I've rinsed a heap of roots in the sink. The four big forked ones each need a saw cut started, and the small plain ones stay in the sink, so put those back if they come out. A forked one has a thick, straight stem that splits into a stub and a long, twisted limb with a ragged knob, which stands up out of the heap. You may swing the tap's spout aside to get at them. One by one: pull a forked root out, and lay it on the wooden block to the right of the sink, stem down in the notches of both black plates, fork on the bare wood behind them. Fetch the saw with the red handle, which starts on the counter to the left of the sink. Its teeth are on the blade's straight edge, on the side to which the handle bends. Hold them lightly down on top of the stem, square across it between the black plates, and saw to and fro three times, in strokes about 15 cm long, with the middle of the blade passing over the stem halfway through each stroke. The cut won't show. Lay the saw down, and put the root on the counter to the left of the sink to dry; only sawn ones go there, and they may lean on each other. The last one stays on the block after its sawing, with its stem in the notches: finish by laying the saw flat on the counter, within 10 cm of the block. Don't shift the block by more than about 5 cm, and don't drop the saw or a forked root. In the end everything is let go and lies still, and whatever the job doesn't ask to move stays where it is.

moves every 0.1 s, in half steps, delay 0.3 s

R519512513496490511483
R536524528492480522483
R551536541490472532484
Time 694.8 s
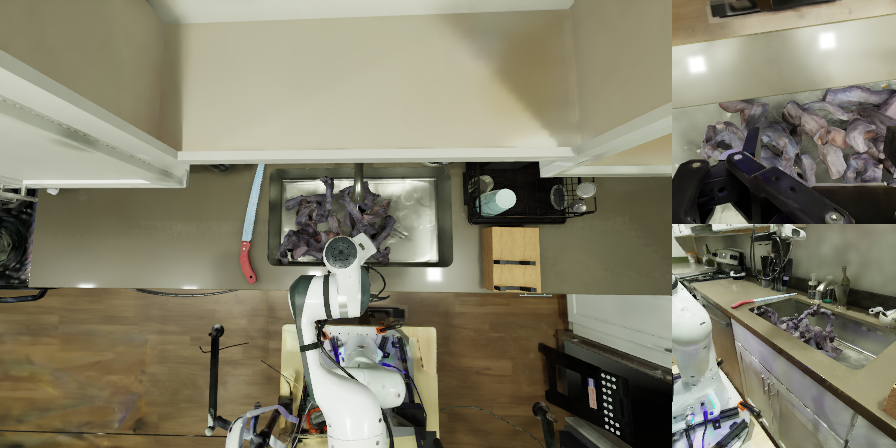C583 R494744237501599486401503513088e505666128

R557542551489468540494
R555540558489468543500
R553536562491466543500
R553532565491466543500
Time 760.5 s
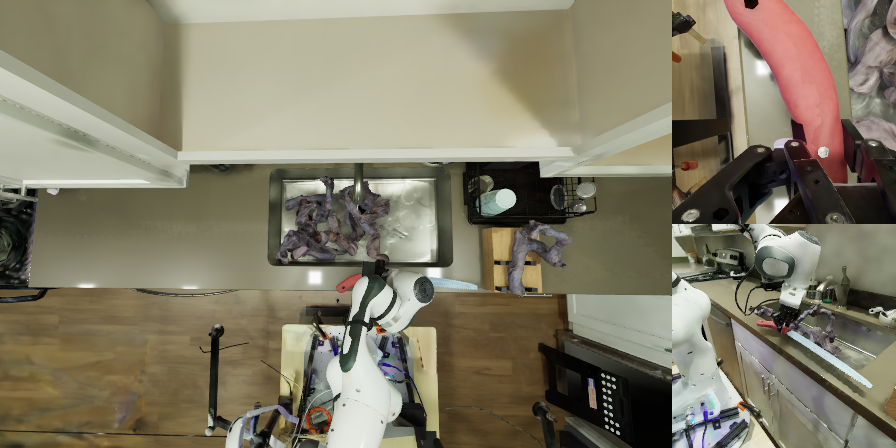C583 R514784226464593501508502600031e491667129

R493514514502496506524
R492508512502494506524
R492504512502494506524
R490504510502494506517
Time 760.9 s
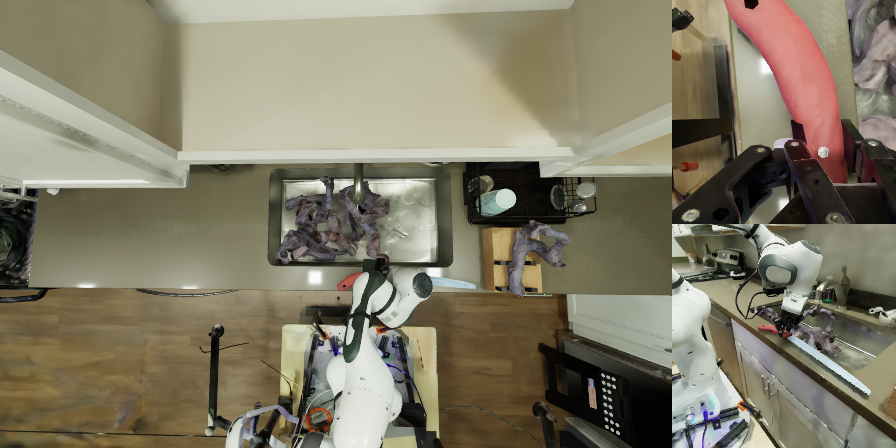C583 R515788227464593500508503600031e494666133

R490504510502494506508
R490504510502494506500
R490504510502494506500
R492502509502496506500
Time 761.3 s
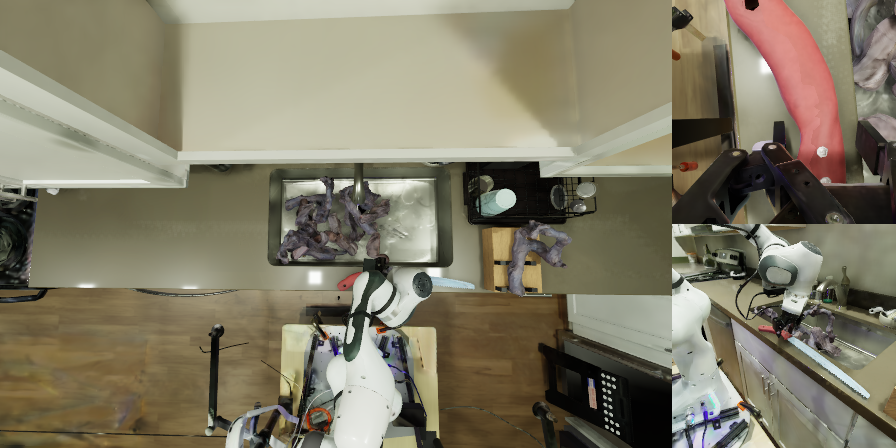C583 R515789227464593500508503600055e494666134

R495502507
R497500505
hold
hold
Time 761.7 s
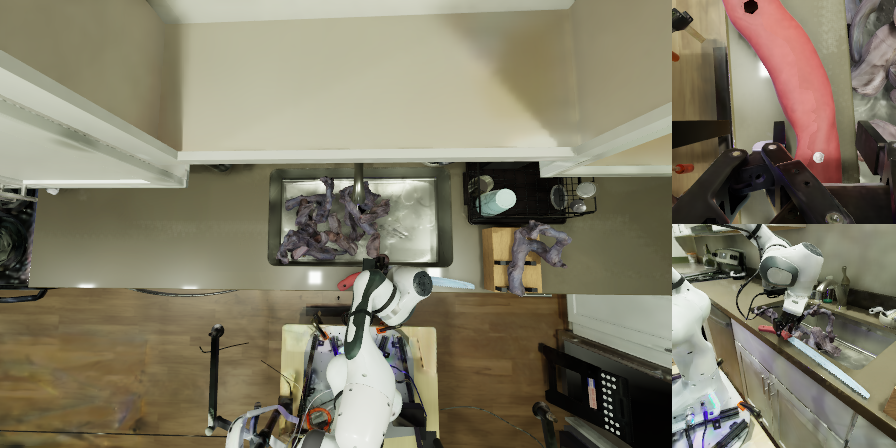C583 R514789228462593500506503600055e495666135

R503454497
R506410498
R525376490500502500516
R547356482497502497516
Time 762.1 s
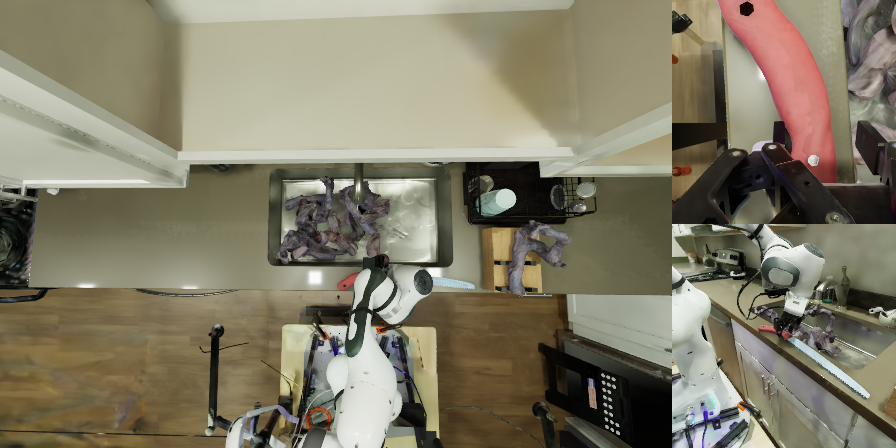C583 R513789229461592500506502600055e495666136

R567356471496504495514
R576360469493504495505
R577366468493504495500
R578370470492504496500
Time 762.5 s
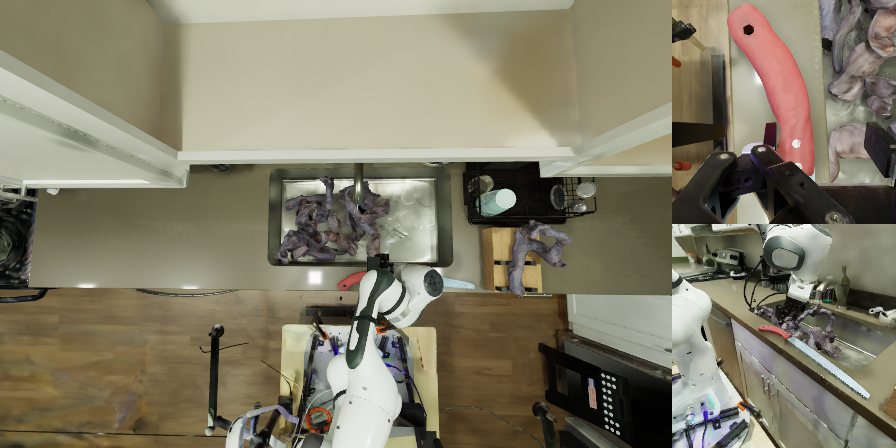C583 R516773231460591502504500600068e493667131

R578372470492504496500
R578372470492504496500
R557410474492504496500
R535448479490502498500
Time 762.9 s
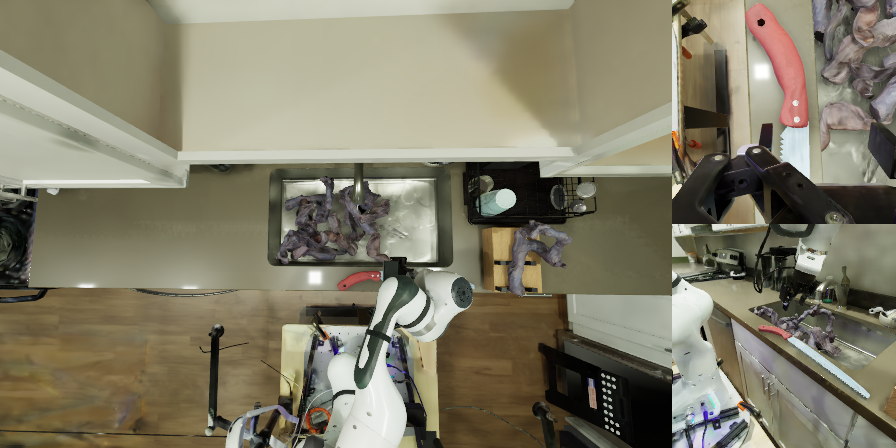C583 R527753229460592503504499600071e491668128

R516482485490502498500
R509498485489500499500
R507500484490502498500
R506498482490502498500
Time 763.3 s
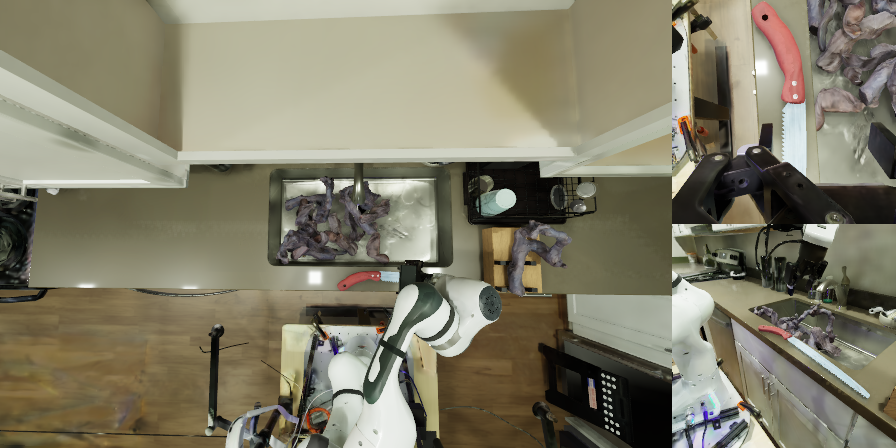C583 R535740227461592504506498600071e492667128

R504496486493502498500
R502494490
R501496494
hold
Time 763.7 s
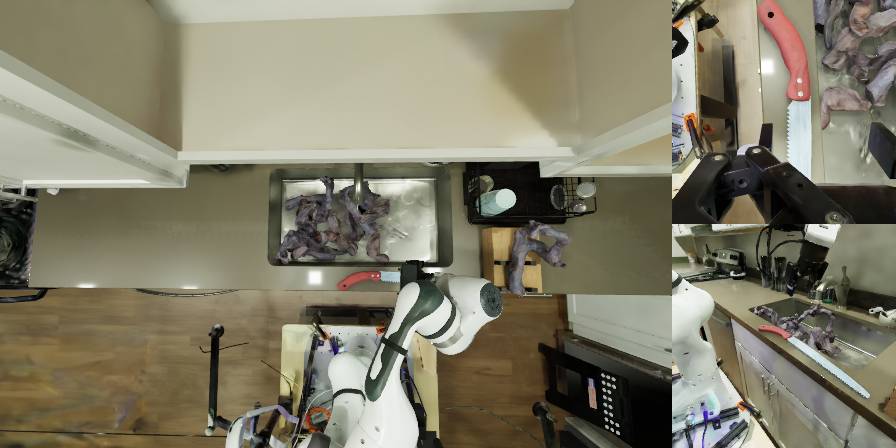C583 R536740226461592501505501600071e492667129

hold
hold
hold
hold
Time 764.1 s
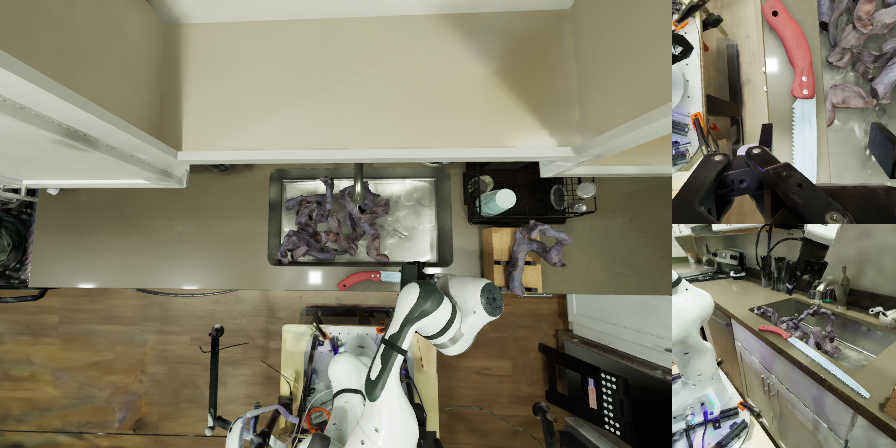C583 R536740225462592500506503600071e492667129

R502500506503500500500e502500499
R512500521509500498500e504498502
R528498544517502496500e509496508
R551496572529504494500e516494513
R571492597539506491500e523492522
R595488616548508489500e531490529
R617482627554510487500e536490535
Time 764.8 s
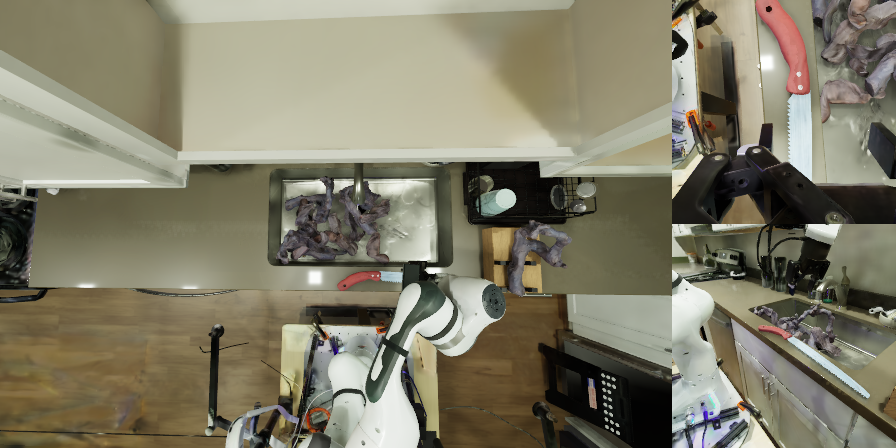C583 R539739227464593503508500600071e493667129

R639474629557512482500e541488541
R661468624558516476500e544490544
R680462613557520472500e545490546
R697456595555524466500e546492547
